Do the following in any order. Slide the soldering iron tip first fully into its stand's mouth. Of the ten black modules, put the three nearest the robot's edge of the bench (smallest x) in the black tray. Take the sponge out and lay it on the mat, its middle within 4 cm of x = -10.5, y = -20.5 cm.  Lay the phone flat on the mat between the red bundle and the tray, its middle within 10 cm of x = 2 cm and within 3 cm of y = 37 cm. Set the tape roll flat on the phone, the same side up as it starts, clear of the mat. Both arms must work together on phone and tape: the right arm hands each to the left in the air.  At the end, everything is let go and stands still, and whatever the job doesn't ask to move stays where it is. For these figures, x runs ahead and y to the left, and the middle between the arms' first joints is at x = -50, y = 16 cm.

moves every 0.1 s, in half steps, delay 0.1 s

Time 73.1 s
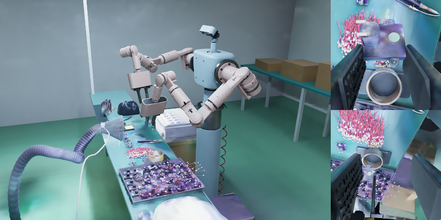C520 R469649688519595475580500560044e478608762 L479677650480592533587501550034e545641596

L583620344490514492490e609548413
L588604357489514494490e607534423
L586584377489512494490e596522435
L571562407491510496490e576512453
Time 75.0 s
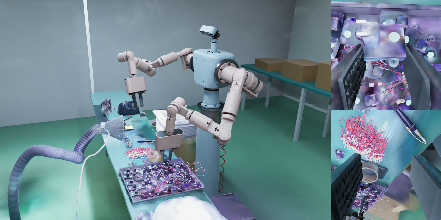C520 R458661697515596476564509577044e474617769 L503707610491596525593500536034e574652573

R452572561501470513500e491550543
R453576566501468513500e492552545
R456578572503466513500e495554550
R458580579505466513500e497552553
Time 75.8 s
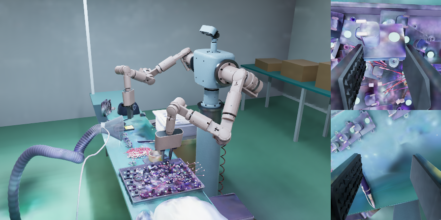C520 R439694728506599487507513599044e472639791 L503707610491596525593500536034e574652573

R482566582510466508500e509542551
R485562579511468506500e510536547
R488554573509472506500e511534543
R492546568509474504500e512530541
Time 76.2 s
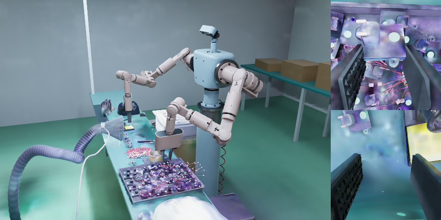C520 R436706744502600494482506598044e474647800 L503707610491596525593500536034e574652573

R494540558507476504500e509522533
R496532546505482503500e508520528
R499522535506488501500e506512520
R500514518504492501500e504506509
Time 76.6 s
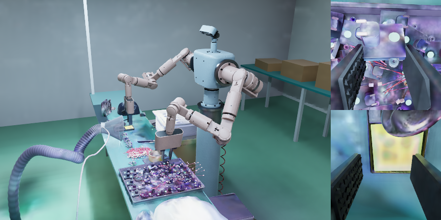C520 R435712754501600499468502595044e476651806 L503707610491596525593500536034e574652573

R499506506e501504504
hold
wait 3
R499512504500504500500 L498512500
R497522505500506500500 L500522500
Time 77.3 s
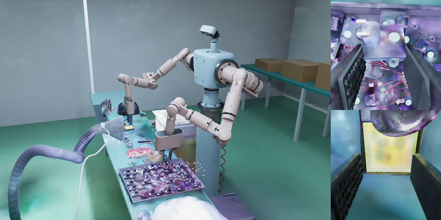C520 R434714755500600499466501594044e477652807 L503707610490596526594500535034e575653573

R497526505500506500500 L502524500
R499528504 L500520500
R502528502 L500518500
R502518500 L502512500
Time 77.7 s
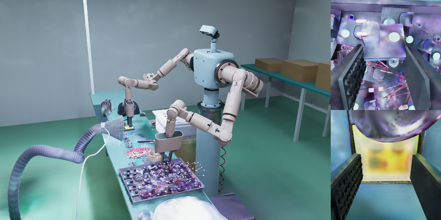C520 R434720756500600499469501595044e478654808 L503711609490596526593500536034e576654574

R500514500 L500508500
R500518500 L500508500
R502514500 L500504500
R502510500
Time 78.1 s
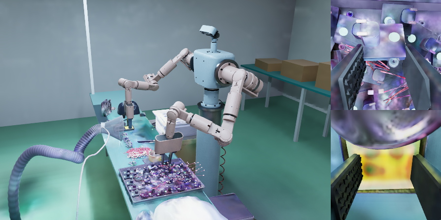C520 R434723756500600499470500595044e479655808 L503713609490596526593500536034e576654574

R500506500
hold
R500502500500500500460 L500500500500500500515
R500502500500500500460 L500500500500500500515
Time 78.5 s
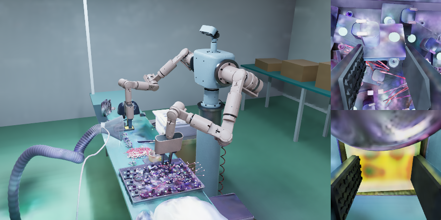C520 R433723756500600499470501595039e479655808 L503713609490596526593500536037e576654574

R502502502500500498467 L500500500500500500508
R502500500500500498467
R500500500500500500467
hold
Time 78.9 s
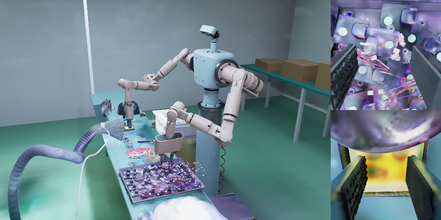C520 R433723756500600499470501595034e479655808 L503713609490596526593500536049e576654574

R502492502 L500492498
R502484500 L503484497
R508468502 L504470491
R517454506 L504458489
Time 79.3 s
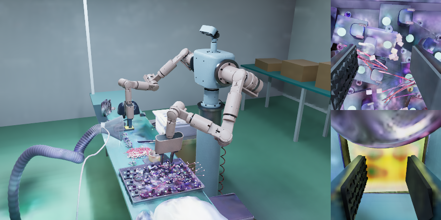C520 R434722756500600500469500595034e479655808 L504711610491596526594500535049e576654574

R527450510 L503454486
R534450511 L503454486
R521472509 L502472492
R505494503 L499492496
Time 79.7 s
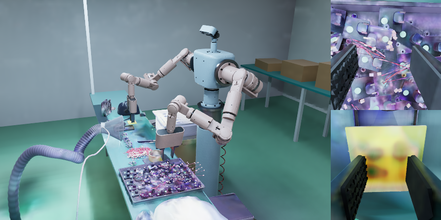C520 R440711758500600500469500595034e478654811 L504702607490596526594500535049e575650572

hold
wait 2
R506504511e503506515
R526516542498502500490e516520550
R550526574e532532591
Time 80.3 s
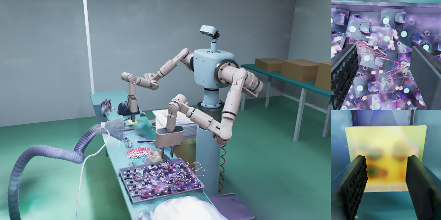C520 R441712760499600499469501595034e479656814 L504702607490596526594500535049e574650571

R570530595e542532611
R574526592502498500490e543524605
R555518567e531512572
R524510530e512504529
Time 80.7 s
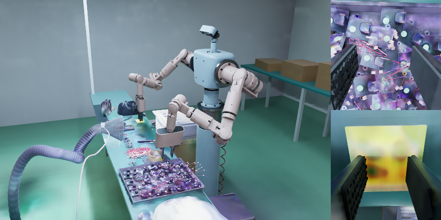C520 R454717776499600499469501595034e486661832 L504702607490596526594500535049e574650571

R505504507
hold
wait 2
R500510500
R500522500
